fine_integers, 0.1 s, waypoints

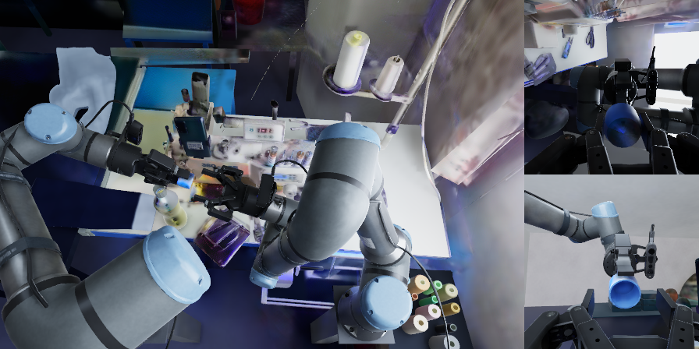R 256 130 371, 16 92 35, 98 -18 0, 70. L 266 170 381, -16 -92 -37, -6 -36 93, 41. Camera -125 -21 1065, 51 0 -86, 0 -100 1
25638,13024,37111,-10443,-8749,-15065,6966,26638,16954,38122,19421,-1614,-1139,4065

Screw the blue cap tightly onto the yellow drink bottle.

25317,10972,35868,-10492,-8684,-15015,8746,27837,20400,38161,22444,457,-961,91
